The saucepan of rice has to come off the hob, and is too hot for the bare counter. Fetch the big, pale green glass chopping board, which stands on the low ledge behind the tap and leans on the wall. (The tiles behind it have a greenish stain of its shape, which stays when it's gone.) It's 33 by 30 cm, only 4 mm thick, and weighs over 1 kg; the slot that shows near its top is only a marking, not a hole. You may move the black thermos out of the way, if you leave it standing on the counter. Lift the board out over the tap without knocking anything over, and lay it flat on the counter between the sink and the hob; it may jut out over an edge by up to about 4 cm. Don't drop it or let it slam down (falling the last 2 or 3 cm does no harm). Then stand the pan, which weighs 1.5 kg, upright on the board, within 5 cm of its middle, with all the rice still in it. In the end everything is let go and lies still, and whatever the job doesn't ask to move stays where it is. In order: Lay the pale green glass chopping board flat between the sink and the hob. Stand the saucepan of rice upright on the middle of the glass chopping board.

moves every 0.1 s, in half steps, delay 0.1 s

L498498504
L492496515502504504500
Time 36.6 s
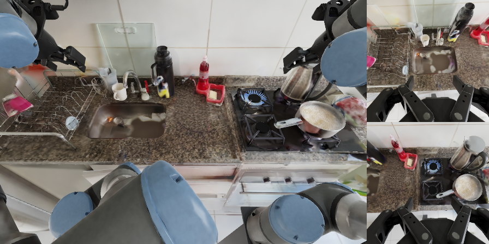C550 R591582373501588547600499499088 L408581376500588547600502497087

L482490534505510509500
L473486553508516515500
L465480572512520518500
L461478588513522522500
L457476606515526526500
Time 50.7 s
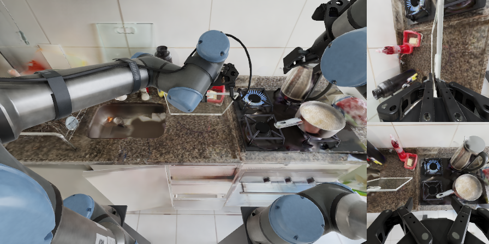C550 R591582373501588547600499499088 L517617389500587549499549413006

hold
L499508494506500501493
L500518486510500499493
L499524478512500499493
L499522478512500499493
L499522476512500499493
L501524476514500500493
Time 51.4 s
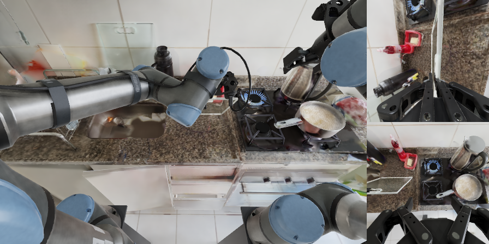C550 R591582373501588547600499499088 L517621385500583556499556417006

L501522476512500499493
L500518482510500499493
L498520480510500499493
L499518478510500499493
L499522472510500501493
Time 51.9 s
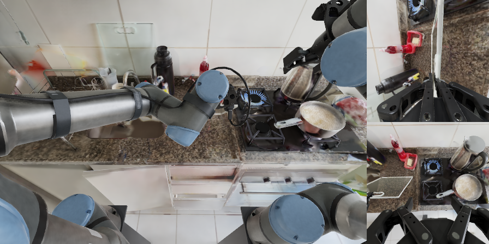C550 R591582373501588547600499499088 L517625381501578563500563422006

L501520474510500501493
L501522474510500501493
L499524474510500499493
L499524474510500499493
L499524474510500499493
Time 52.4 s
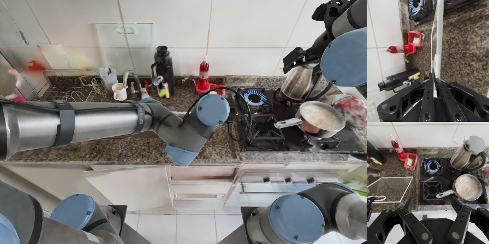C550 R591582373501588547600499499088 L517630375501572570500570428006

L500516480506500501493
L498518482506500501493
L498522482508500501493
L499528476510500501493
L499530476510500501493
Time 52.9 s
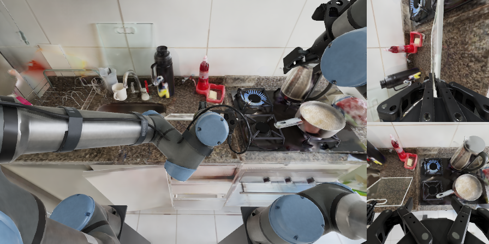C550 R591582373501588547600499499088 L517634371501567574500574433006

L499530476510500501493
L499530476510500501493
L499528476510500501493
L499528476510500499493
L498522484508500501493
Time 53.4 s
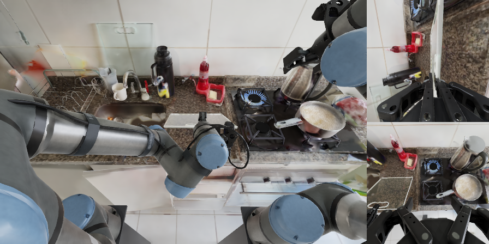C550 R591582373501588547600499499088 L517639366500561580500580439006

L500522484506500501494
L500524484508500501494
L498532480510500499493
L498534482510500501494
L498532482510500501494
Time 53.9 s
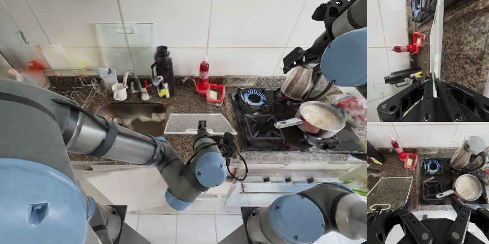C550 R591582373501588547600499499088 L517644362501555584500584445006

L498532480510500501493
L498532480510500501493
L498532480510500501494
L500524486506500501493
L497524488506502501527
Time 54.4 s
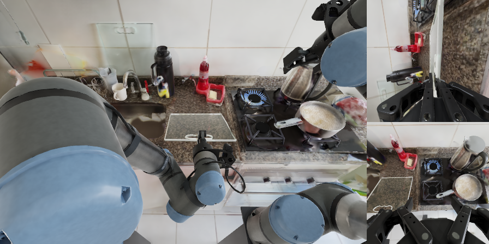C550 R591582373501588547600499499088 L517650359500548588500588452006

L497526490504502500527
L497536488506500501527
L499536488504500500516
L500534486504500500500
L500532486504500502500
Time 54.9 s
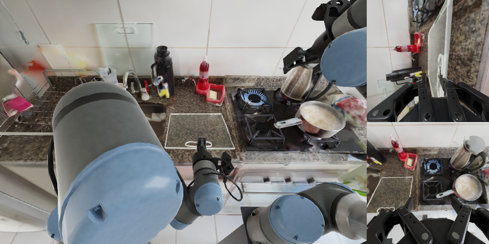C550 R591582373501588547600499499088 L517656356501544590500590456034

L498534486506500503500
L497532490
L499532490
L499532492
L499536490
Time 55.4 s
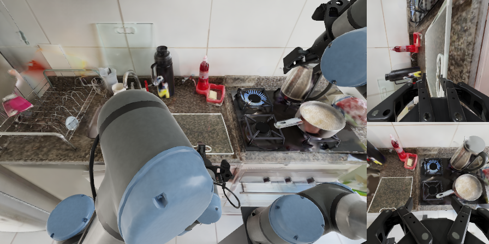C550 R591582373501588547600499499088 L516663354501541591500591459034

L499536492
L499534492
L499534492
L499534492
L499536492
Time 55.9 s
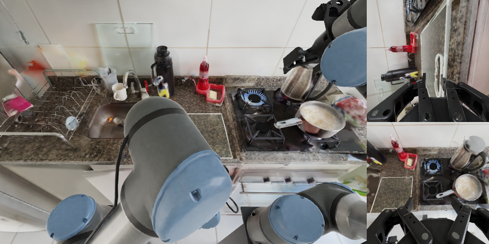C550 R591582373501588547600499499088 L516670352501541591500591459034

L499526494
L497522490494500499500
L500520486488500501500
L498524482484500500500
L500520482486500500500
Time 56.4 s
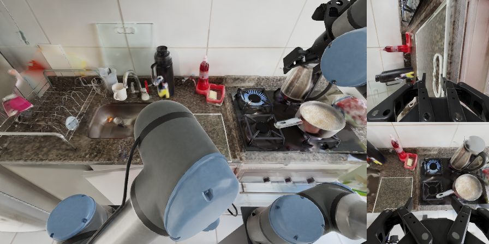C550 R591582373501588547600499499088 L516675350501545589500589455034

L498518484488500501500
L500516486488500501500
L497514488490500501500
L499514492492500501500
L498514496492500501500
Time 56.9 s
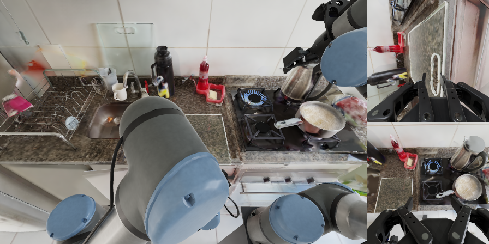C550 R591582373501588547600499499088 L516679347501553585500585447034

L498514498492500501500
L498512500492500499500
L498512498
L498512498494500501500
L498512498
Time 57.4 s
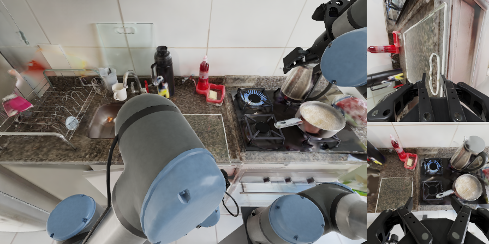C550 R591582373501588547600499499088 L517681347501557582500582443034

L498512498
L498508498496500500500
L498508498
L498508498494500501500
L498510498
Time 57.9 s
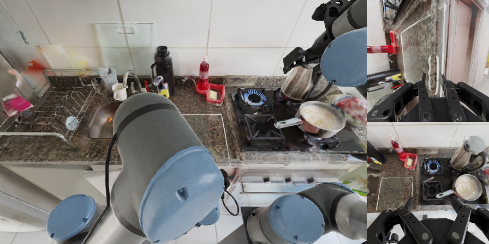C550 R591582373501588547600499499088 L517683347501559581500581441034

L498510498
L498510498496500500500
L498510498
L498510498494500501500
L498508498
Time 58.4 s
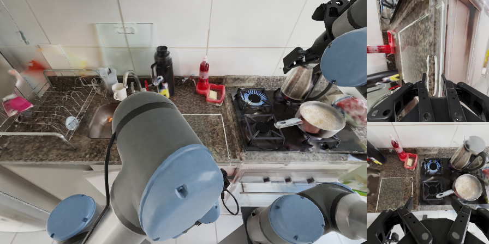C550 R591582373501588547600499499088 L517684347501561579500579439034

L498510498
L498508498496500500500
L498508498
L496504498
L496504498
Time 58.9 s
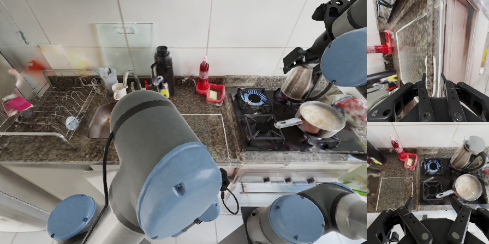C550 R591582373501588547600499499088 L517685347501563578500578437034

L496504498
L498504498
L498504498
hold
L498480466
L498458431
L501418428
L502396450
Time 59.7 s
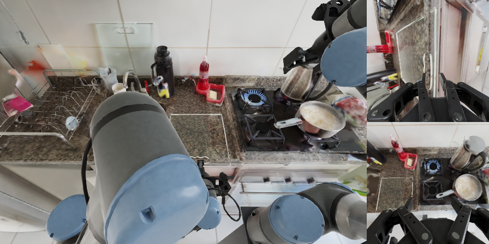C550 R591582373501588547600499499088 L516681340500563577499577437034

L501378490494500499500
L501376512486500500500
L502382549474500499500
L502388565470500498500
L500430550480500500500
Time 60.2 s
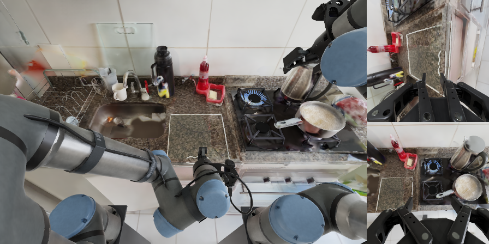C550 R591582373501588547600499499088 L516656340500571570499570429034

L501468522492500499500
hold
hold
hold
hold
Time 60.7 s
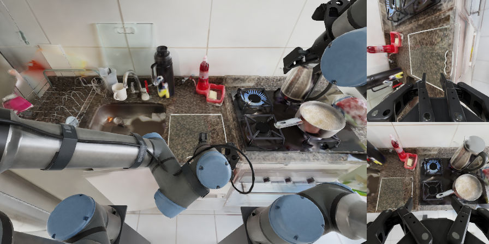C550 R591582373501588547600499499088 L516650345500576566500566424034

R503502504
R512506516496498498500
R526514535493496495500
R544524554489494493500
R564534570487492492500
R585548581485490492500
R608562588485488492500
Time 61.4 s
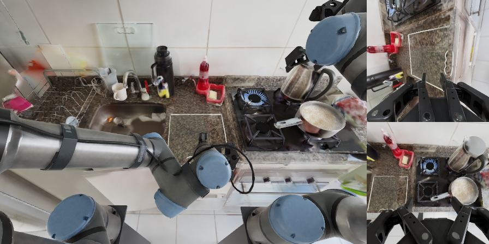C550 R600587383503591540600495503088 L516650345500575566500566425034

R632578587485488494500
R659592582484486498500
R677606568484486500500
R693620552486486502500
R698628530489488505500
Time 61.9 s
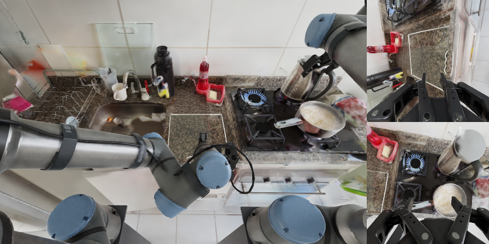C550 R633607401502596529599493514088 L516650345500575566500566425034

R696630512491488505500
R684628492493488505500
R666618480495490505500
R638604473499492506500
R604580472500494504500
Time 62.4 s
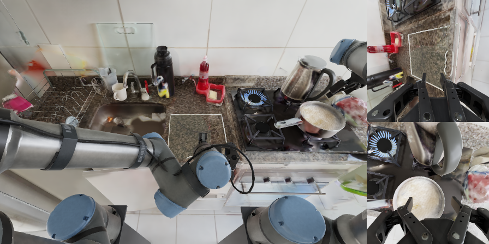C550 R674635401496597523597498523088 L516650345500575566500566425034

R563550479
R529522491
R508506499
hold
hold
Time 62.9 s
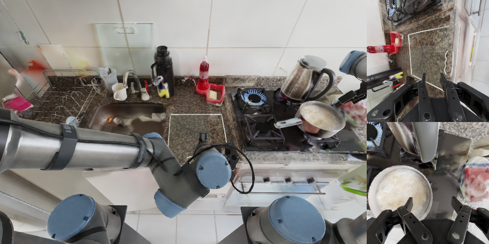C550 R685643398495597523597500525088 L517650345500575566500566425034

hold
L508498503
L531498510497500496500
L568496522491500491500
L605496533484500484500
L636494545480500481500
L661494552479500477500
L680494560475498475500
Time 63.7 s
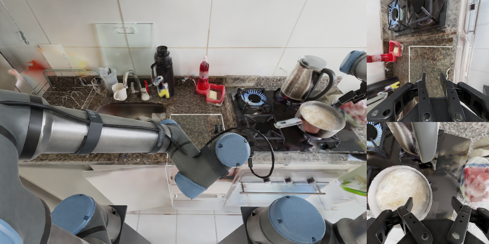C550 R685643398495597523597500525088 L537648352508581558506558419034

L692494564471498470500
L697494566469498470500
L697496566469498470500
L693496566469498470500
L682496562467498472500
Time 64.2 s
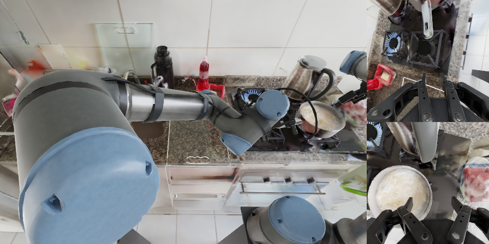C550 R685643398495597523597500525088 L584645368529588538520534408034

L666498559469500472500
L649498552471498476500
L629502546473498477500
L610500538476500481500
L585504529480500483500
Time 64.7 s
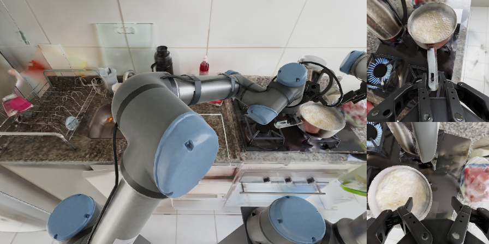C550 R685643398495597523597500525088 L615644379545587521525510404034

L562502520485500490500
L537506513489500495500
L515504506
L502506500
L500506498
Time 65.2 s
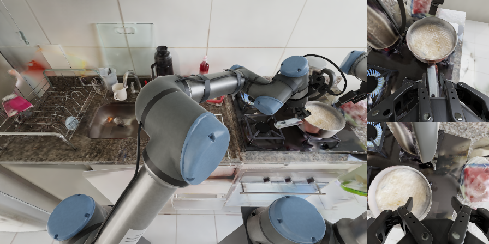C550 R685643398495597523597500525088 L626643383551585513525500403034

L500506498
L500506498
L500504498
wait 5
R500512500500500502460 L500512500500500500522
R502522500500500502460 L502524498500500500522
R504532500500500500460 L502532498500500498520
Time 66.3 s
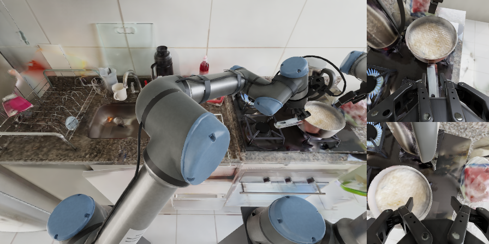C550 R685645398494597523597500525069 L626646382551585513525500403048

R504536498500500500465 L504532498500500498508
R502528498500500500481 L502522500
R500526498500500500490 L502522502
R498526498 L500522502
R498532498 L500528502
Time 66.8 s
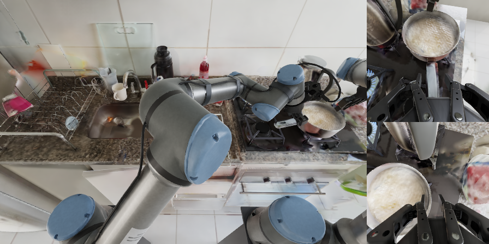C550 R686650398494597524597500525034 L626651382551585513525499403056

R498522500 L500518502
R498518500 L500516500
R498518500 L500516500
R498516498500500502466 L500512502502500500460
R498508500500500502466 L500504502502500500460
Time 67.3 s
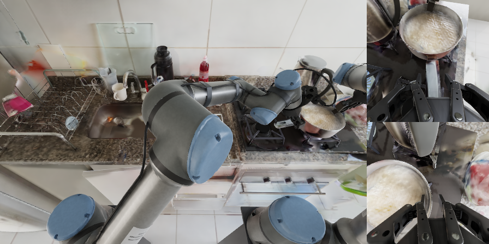C550 R686655398494597524597500525032 L626656382551585513525499403054

R498502500500500500468 L500498502500500500460
R500500500498500500485 L502498500500498500462
R500498498498500498493 L500500500500498500468
R500498498498500498493 L500498502500498500468
R498498498500500498493 L500498502500500500468
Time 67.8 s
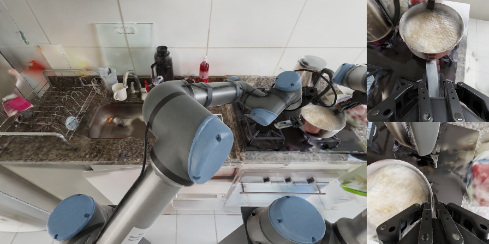C550 R685655398494597523597500525007 L627656382551585513525500403033

hold
hold
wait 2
R498490500 L500490502
R498482500 L500480502
R494470501 L494468501
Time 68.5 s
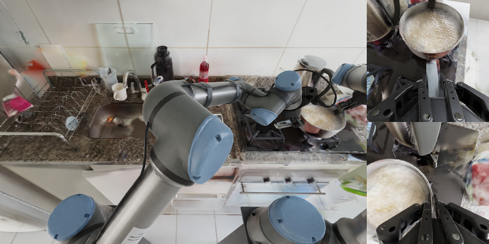C550 R685655398494597523597500525007 L626656382551585513525500403032

R488462503 L490454501
R484462502 L486454500
R484468500 L486460500
R490480501 L492474499
R494490501 L496482500
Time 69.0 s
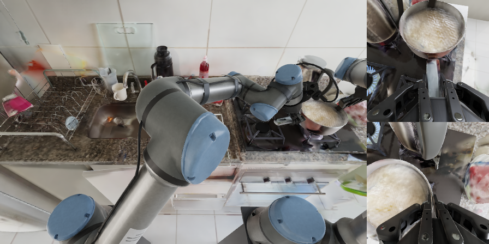C550 R682648397494597523597500525007 L623649382551585513525500403032

L500490500
L502490500
L502490500
L502490500
L502492500
L502492500
R488488501 L490482499
R478478499 L480472498
R456462499 L458456497
R446456497 L448448496
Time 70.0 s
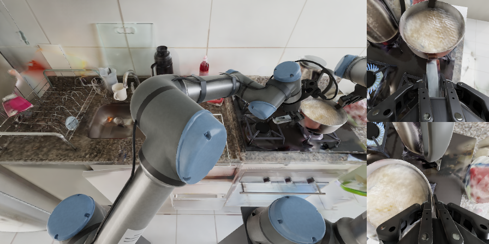C550 R680645397494597523597500525007 L621647382551585513525500403032

R426446497 L428438495
R418442496 L420436494
R404436494 L406430495
R402436494 L404430494
R400434494 L402428492
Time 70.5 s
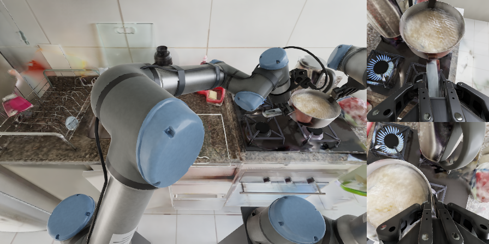C550 R663633396494597523597500525007 L603634381551585513525500403032

R402436494 L404430492
R408440495 L410436493
R416446496 L418442494
R434458498 L434452496498500500490
R444464497498500502493 L446460495
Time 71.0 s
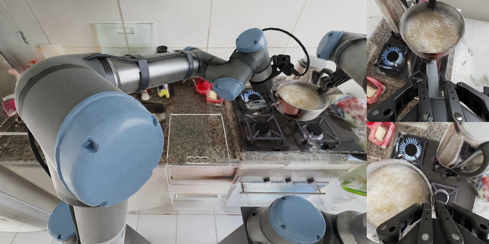C550 R641619395494597523597500525007 L582620380551585513525500403032

R458480497 L460474497
R462486497 L464484498
R466494500 L468492498
R466494500 L468492498
R466500498 L468498496
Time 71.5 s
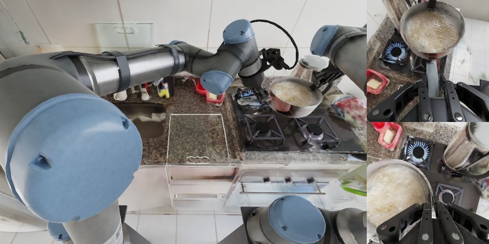C550 R632616395494597522597500525007 L573617379551585512525499403032

R466504498 L468502496
R466508498 L468506496
R466506500 L468504498
R466506498 L468504498
R468510500 L470506498
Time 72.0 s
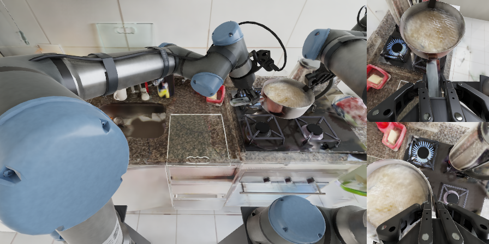C550 R626617394494597522597501525007 L567618379550585512525499403032

R470512498 L472510497
R470516500 L472512497
R470514498 L472512497
R470514500 L472512499
R470514498 L472510499
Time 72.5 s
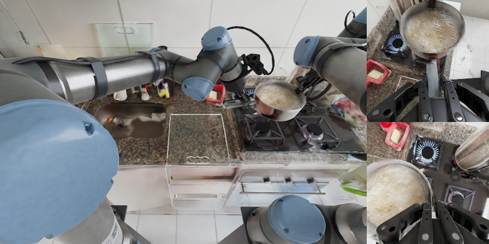C550 R619620394494597522597501525007 L560621378550585512525499403032

R470516500 L470512498
R476512499 L478508497
R476512499 L478508497
R476512499 L478510497
R470516500 L472514499
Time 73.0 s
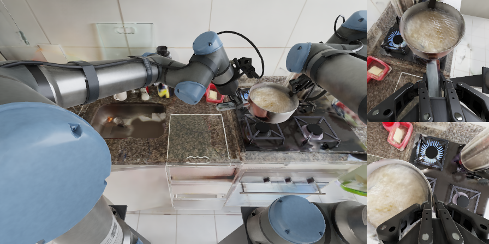C550 R613623393494597522597501525007 L554624378550585512525499403032

R470516500 L472512499
R470516500 L472512499
R470514498 L472512497
R470514500 L472512499
R476512499 L478510497
